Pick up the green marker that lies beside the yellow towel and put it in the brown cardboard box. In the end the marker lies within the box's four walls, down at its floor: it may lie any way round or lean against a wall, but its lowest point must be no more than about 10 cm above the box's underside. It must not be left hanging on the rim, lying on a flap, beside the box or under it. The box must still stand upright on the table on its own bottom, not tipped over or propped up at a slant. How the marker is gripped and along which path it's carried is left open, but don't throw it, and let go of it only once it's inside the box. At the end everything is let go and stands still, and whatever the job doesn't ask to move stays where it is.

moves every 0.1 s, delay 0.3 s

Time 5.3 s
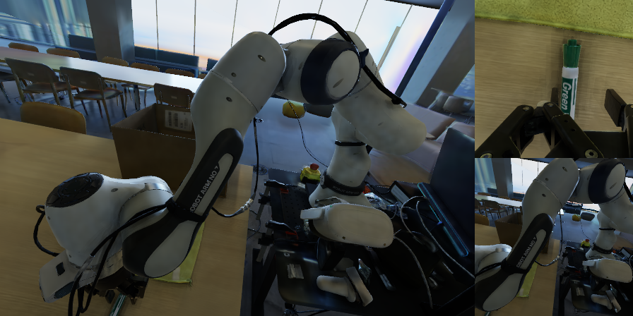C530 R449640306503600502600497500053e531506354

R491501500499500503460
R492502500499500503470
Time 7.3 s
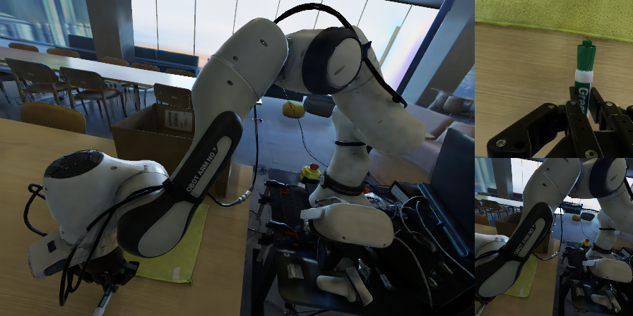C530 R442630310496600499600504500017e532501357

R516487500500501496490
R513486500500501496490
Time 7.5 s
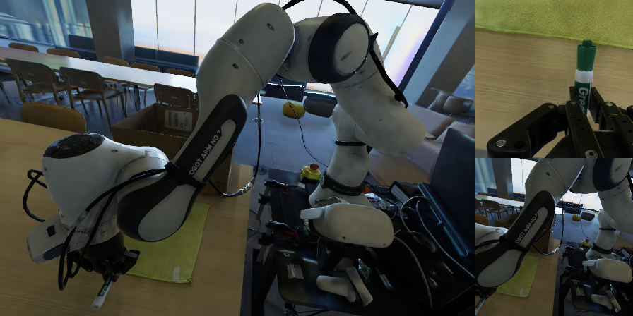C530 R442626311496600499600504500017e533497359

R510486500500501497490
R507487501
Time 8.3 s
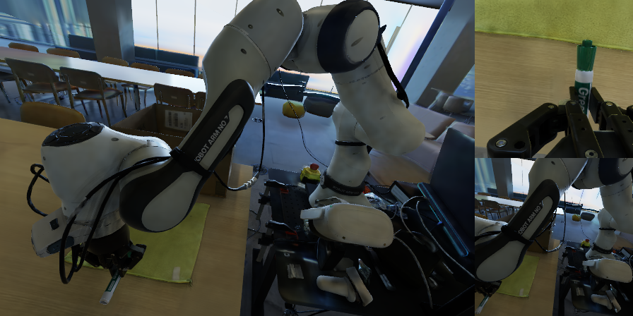C530 R447621312500600500600500500017e536493360

R497502498
R497502498
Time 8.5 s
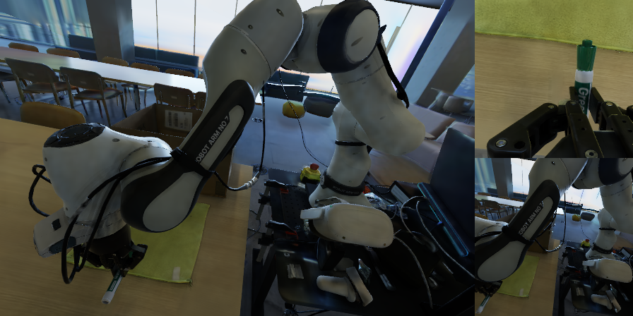C530 R448622312501600500600499500017e536493360

R497502498
R497502498
R497502498
R497493506500504501490
R498484514500507501490
R500470529500513501490
R503456542500518501490
R508444556501523500490
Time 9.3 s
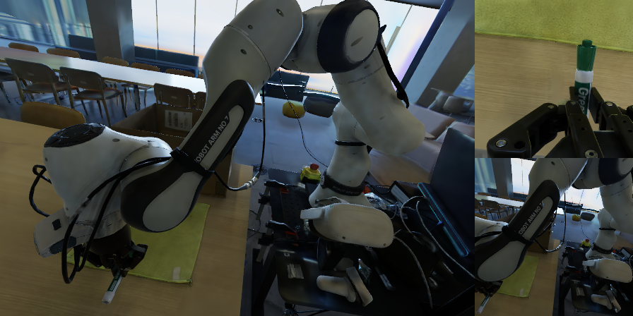C530 R448622312501600500600499500017e536493360

R514437566502527500490
R519435571502529499490
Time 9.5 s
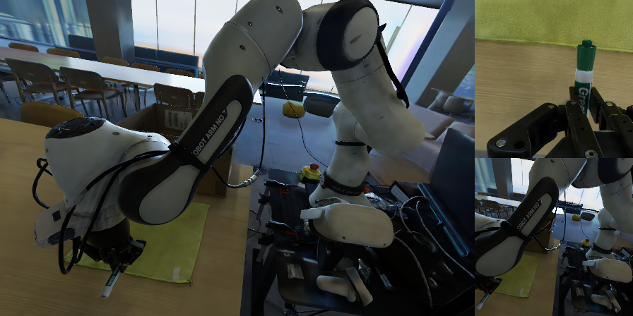C530 R446619315500600499600500494017e536491361

R523436573502529499490
R525439573502529498490
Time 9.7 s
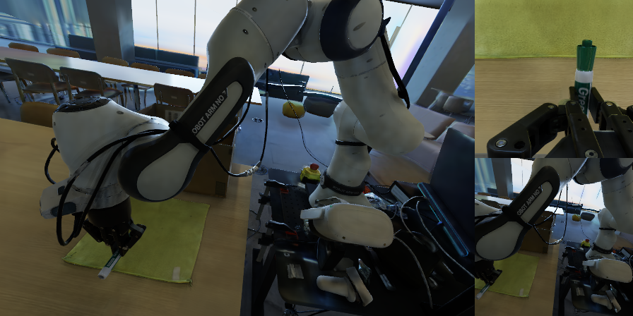C530 R444612322500600498599500484017e539486365

R526442573502529498490
R525445574502530498490
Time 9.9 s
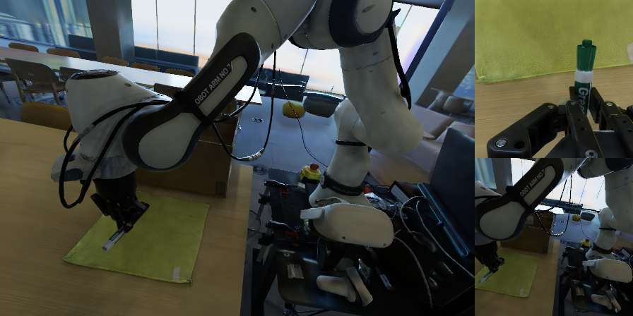C530 R444603332499600498596500471017e543480368

R524447574502530499490
R523450575501530499490
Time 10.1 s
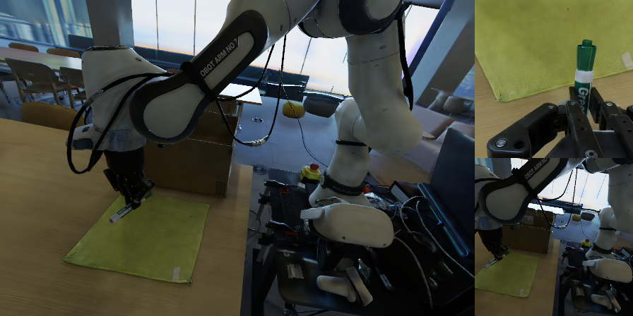C530 R445595343499600498591500458017e548474372

R523452575501530499490
R523456576501530499490
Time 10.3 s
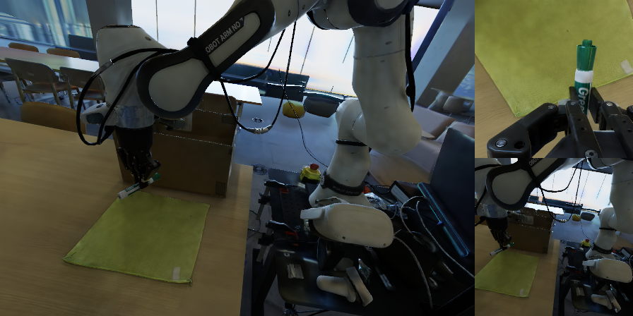C530 R446589351499600499586500449017e552470374

R522459576501530499490
R521464576500530499490
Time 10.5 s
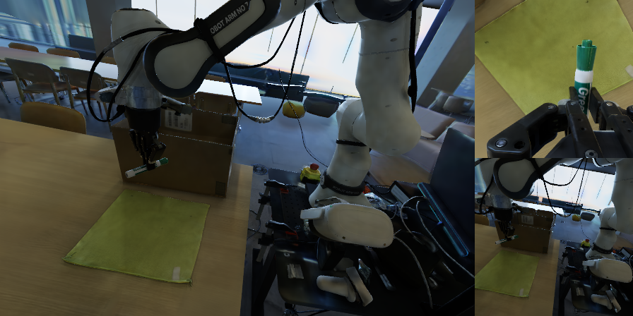C530 R448580365499600499576500435017e557466378

R521467577500530499490
R520474579500530498490
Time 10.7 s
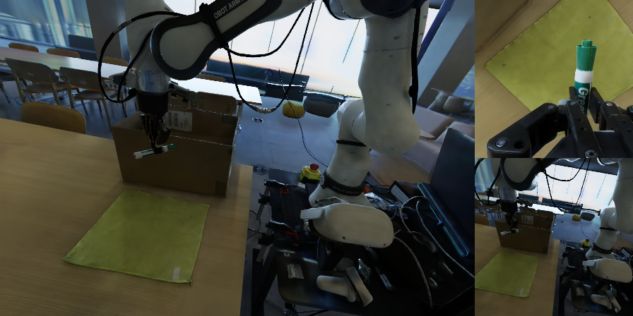C530 R449574377499600500566501425017e561463380

R519479580500530498490
R517488580500530499490
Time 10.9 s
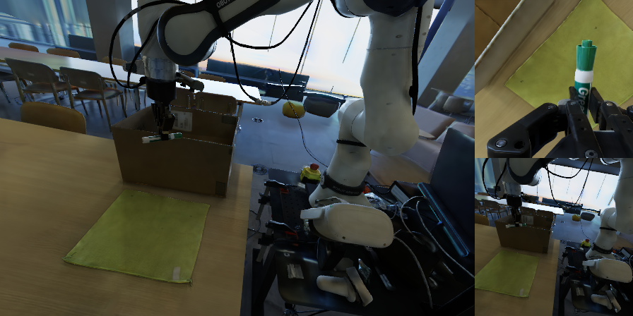C530 R451570386499600500558501419017e564462382

R514495580500530499490
R512507578500530499490
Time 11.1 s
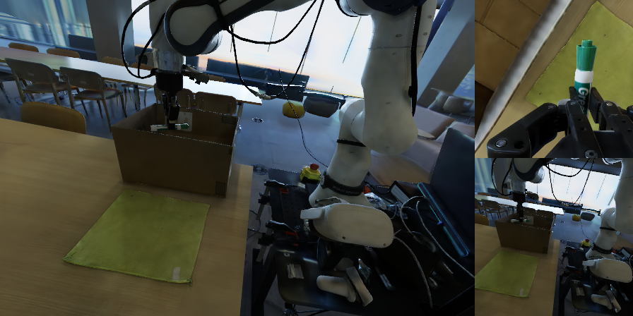C530 R453565402499600500544500410017e566461385

R509518577500530498490
R505534572500526498490
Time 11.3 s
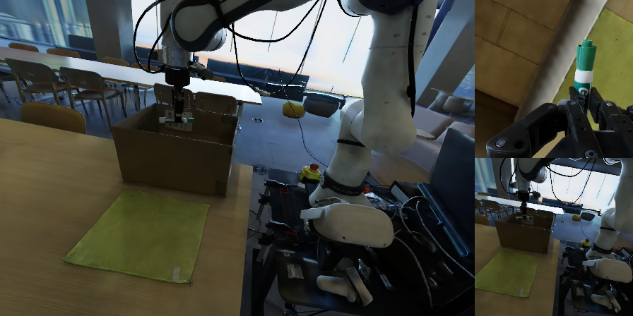C530 R455564412499600500534500406017e567461387

R500547569501522499490
R496560562501515500490
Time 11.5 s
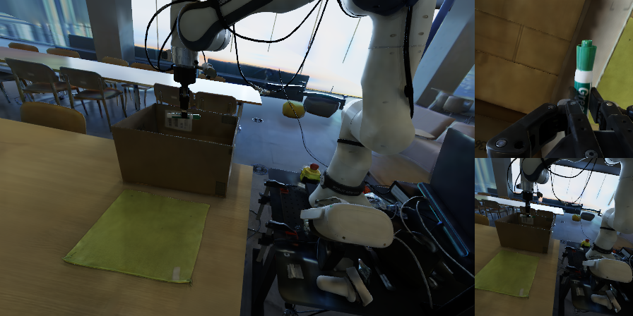C530 R458564427499600500518500402017e567461390

R495568556502510500490
R494574548502506500490
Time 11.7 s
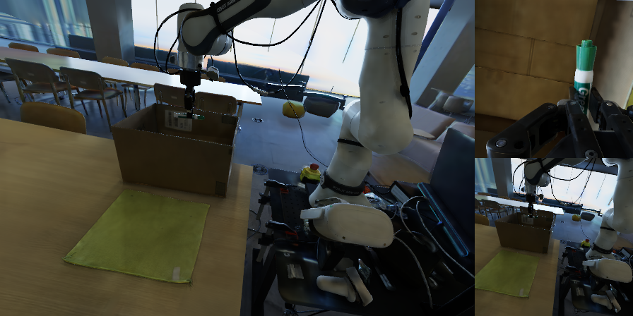C530 R460567435500600499508499400017e565462392

R494577543502503500490
R493579536
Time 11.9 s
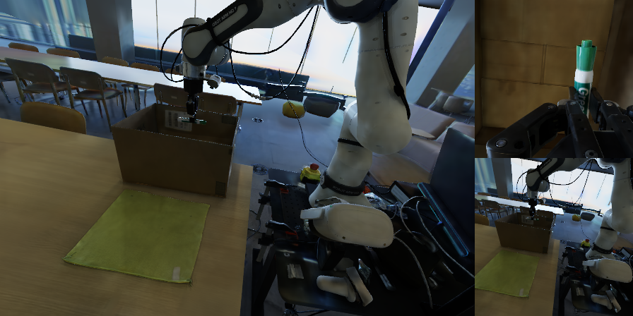C530 R461575444500600499500499400017e561465395

R493580532
R492578525
